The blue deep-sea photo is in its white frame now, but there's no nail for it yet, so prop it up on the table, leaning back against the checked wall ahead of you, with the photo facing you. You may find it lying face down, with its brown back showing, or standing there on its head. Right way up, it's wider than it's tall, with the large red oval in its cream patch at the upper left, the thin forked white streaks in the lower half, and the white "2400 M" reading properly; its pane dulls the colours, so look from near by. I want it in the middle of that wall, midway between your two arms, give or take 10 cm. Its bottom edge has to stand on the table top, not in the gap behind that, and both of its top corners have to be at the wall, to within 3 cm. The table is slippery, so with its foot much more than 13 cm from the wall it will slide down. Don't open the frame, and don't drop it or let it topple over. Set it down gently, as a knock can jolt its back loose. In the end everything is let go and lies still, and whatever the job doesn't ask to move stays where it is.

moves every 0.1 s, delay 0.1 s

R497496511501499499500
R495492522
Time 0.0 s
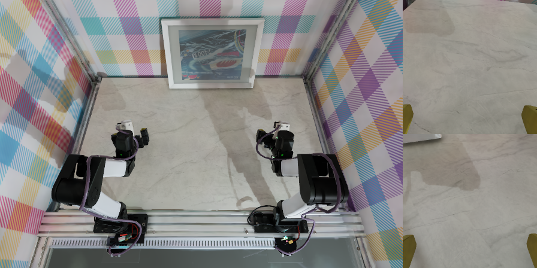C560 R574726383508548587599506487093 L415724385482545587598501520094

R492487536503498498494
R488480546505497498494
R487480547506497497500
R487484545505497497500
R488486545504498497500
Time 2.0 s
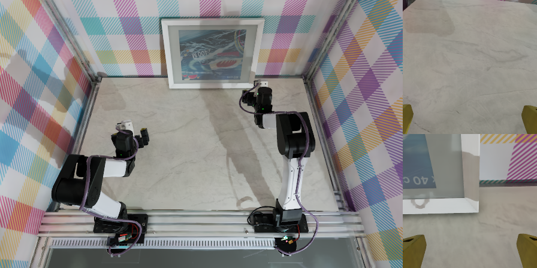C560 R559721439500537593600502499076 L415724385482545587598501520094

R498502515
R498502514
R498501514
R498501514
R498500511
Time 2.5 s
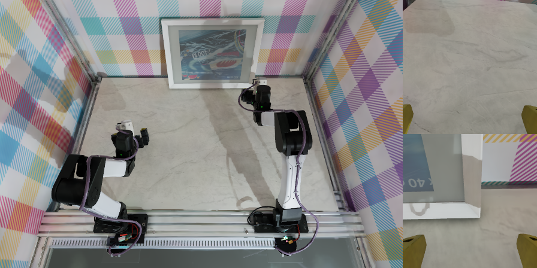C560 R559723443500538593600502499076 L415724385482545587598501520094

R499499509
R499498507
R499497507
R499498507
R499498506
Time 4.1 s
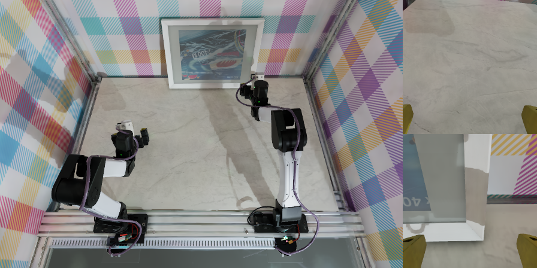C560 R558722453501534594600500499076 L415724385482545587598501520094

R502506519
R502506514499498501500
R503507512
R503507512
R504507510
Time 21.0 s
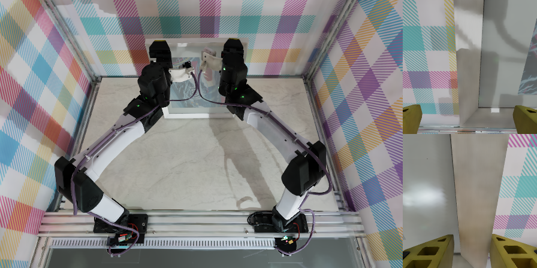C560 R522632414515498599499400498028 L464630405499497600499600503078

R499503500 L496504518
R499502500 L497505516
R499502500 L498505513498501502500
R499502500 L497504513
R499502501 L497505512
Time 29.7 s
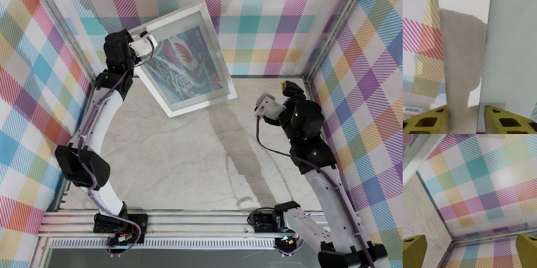C560 R554646373489520597538410523074 L431634428490512599539592493028

R506480501508503502500 L512504495511507460490
R504486501506502501500 L512508497509507462490
R502490501504501501500 L510510498509506464490
R500494500 L510513502508505466490
R500497500 L510515506508504467490
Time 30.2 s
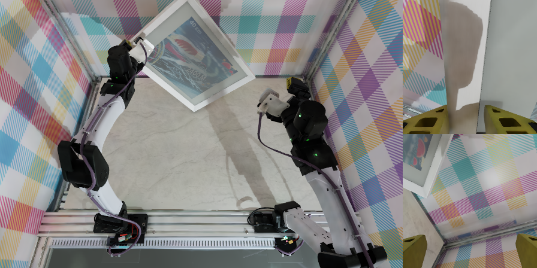C560 R556641373491512599541410515074 L430646431493511599564576496028

L510518511508504468490
L511509508508504472490
L511509508508503473490
L512511509508503474490
L513516512508503473490
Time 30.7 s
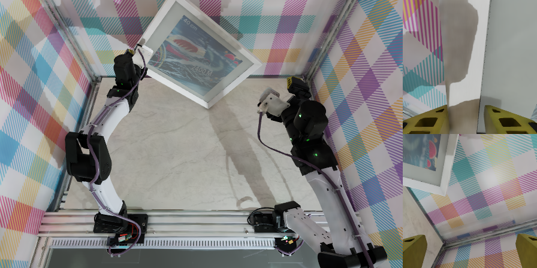C560 R556640373491512599541410514074 L430660436494512599578562497028

L513508508508503476490
L513508509508503477490
L514509510508502478490
L515515513508502476490
L513507508508502479490
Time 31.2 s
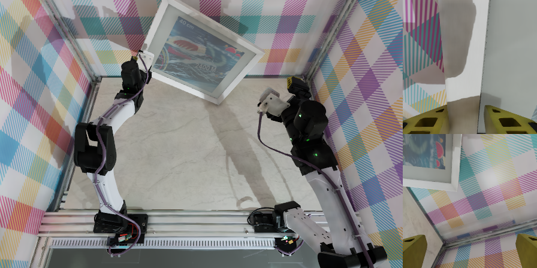C560 R556640373491512599541410514074 L431675443495513599588547498028

L513507509507501480490
L515507510508501480490
L516513514508501479490
L514503511508501482490
L516501512508501483490
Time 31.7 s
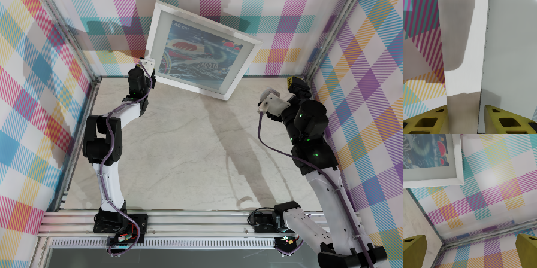C560 R556640373491511599541410514074 L432689448495516599594534499028

L518498515508501484490
L520502519509501483490
L519494514509501486490
L520495514509500486490
L521495517509500486490
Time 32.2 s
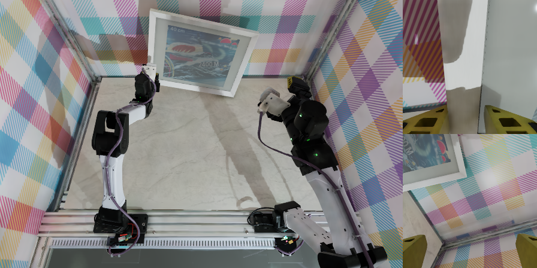C560 R556640373491511599541410514074 L434703453496519598598521500028

L523499522509500486490
L519493515508500488490
L517494517507499488490
L517494521506498489490
L519499527506498488490
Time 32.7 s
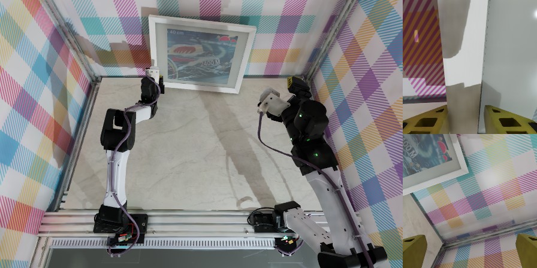C560 R556640373491512599541410514074 L438714461498519598600510500028

L515495518504498489490
L511497514500498491490
L508496512497498494490
L508495514497498496490
L507499509496498496490
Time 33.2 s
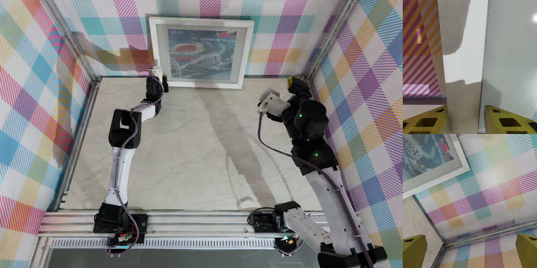C560 R556640373491512599541410514074 L441721467499521598600503500028

L506501505495498497490
L506501503495498498490
L506503502494499498490
L505504500494498498490
L505506498493499498490
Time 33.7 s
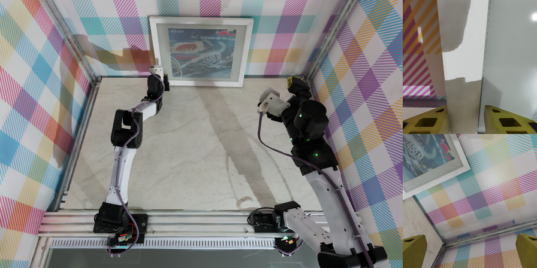C560 R556640373491512599541410514074 L441722469500523597600502500028

L506509498493499498490
L506512498492499498490
L506513498491499499490
L506512497491499499490
L505511496492498499490
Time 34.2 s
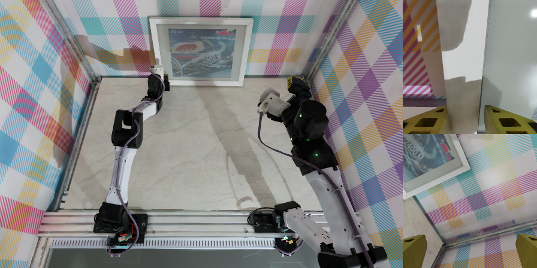C560 R556640373491512599541410514074 L442723470500525597600501500028

L505511496492498499490
L505510496493498499490
L505509496493498500490
L505508496493499500490
L502508496494498500490
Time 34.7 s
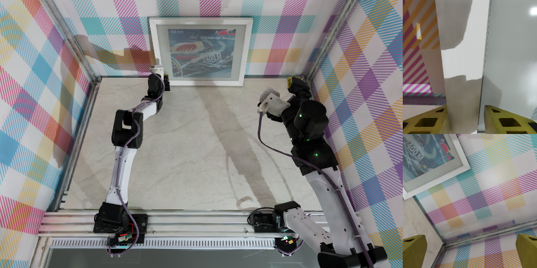C560 R556640373491512599541410514074 L442724470500526596600500500027

L501508496494498500490
L501508496495499500490
L500508496495499500490
L500508496496499500490
L499508496496499500490
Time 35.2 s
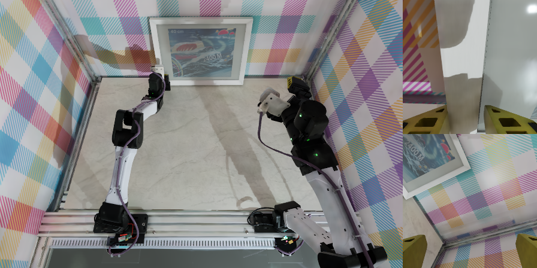C560 R556640373491512599541410514074 L442724470499528596600500501027

L499508496496499500529
L500507496496500501529
L500506497497500501524
L502495500
L503490502505502499500
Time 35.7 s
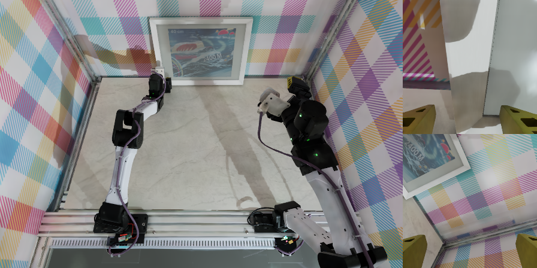C560 R556640373491512599541410514074 L441729468496535594600502503055

L503489502505502499500
L504484492505502499500
L504477481505502499500
L505467471505502499508
L506449470509502498508
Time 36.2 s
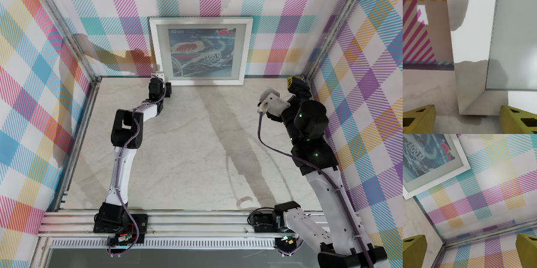C560 R556640373491512599541410514074 L441733462496540592600503503057

L506440473512501497505
L505441474512500497500
L503451476511500498500
L501461478509499498500
L500468482507499499500
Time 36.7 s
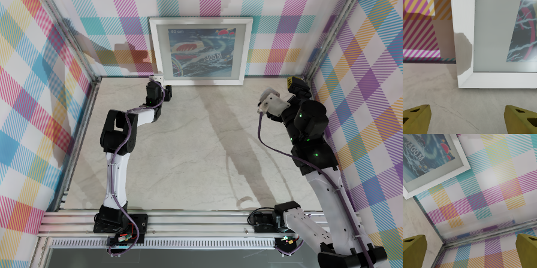C560 R556640373491512599541410514074 L443720447499537593600502500063

L499472487507499499500
L499473490507499498500
L499473492507499498500
L499474494506499498500
L500474495506499499500
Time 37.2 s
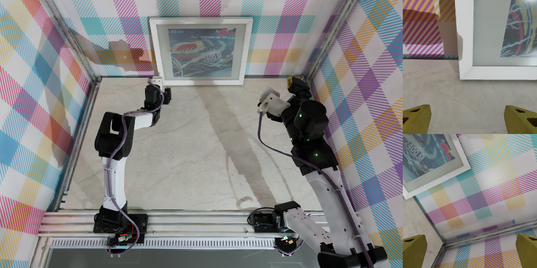C560 R556640373491512599541410514074 L443717441499536593600502500063

L500476495506499499500
L500478494506499499500
L499479494505499499500
L499480497506499499500
L499480500506499499500
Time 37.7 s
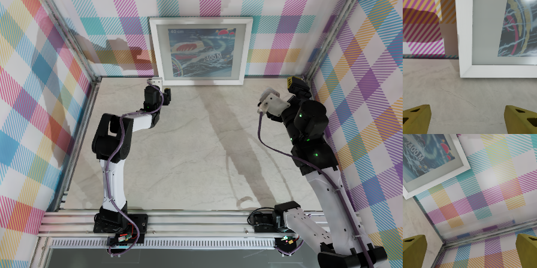C560 R556640373491512599541410514074 L443715439499536593600502501063

L499481501506499499500
L499483501505499499500
L499482501505499499500
L499482502505499498500
L500483502505499499500
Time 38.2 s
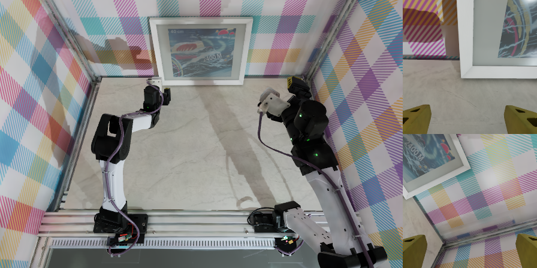C560 R556640373491512599541410514074 L443714438498535594600502501063

L500489502504500499500
L500496501
hold
L500502500
L500503500
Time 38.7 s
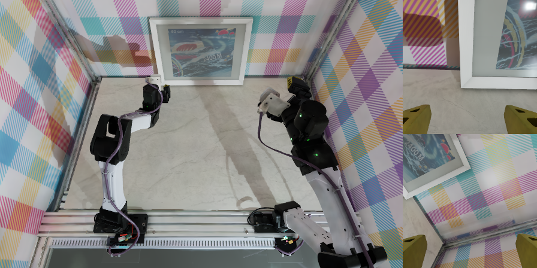C560 R556640373491512599541410514074 L443710439498530595600501502063

L500503500
L500503500
L500502500
L500503500
L500502500
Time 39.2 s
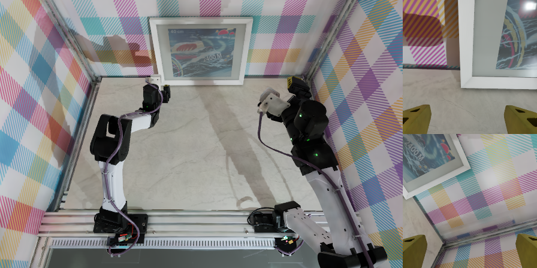C560 R556640373491512599541410514074 L443710439498530595600501502063

L500503500
L500502500
L500502500
L500502500
L501502499
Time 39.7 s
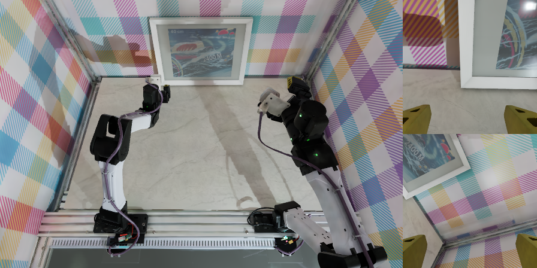C560 R556640373491512599541410514074 L443710439498530595600501502063

L501502499
L501502499
hold
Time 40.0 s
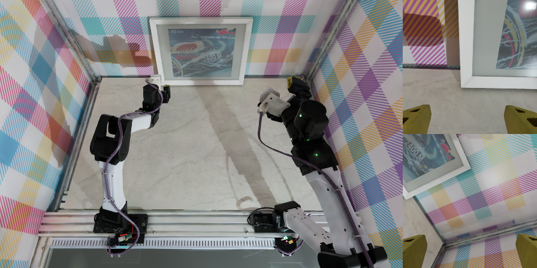C560 R556640373491512599541410514074 L443710439498531595600501502063

hold
hold
hold
hold
hold
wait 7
done
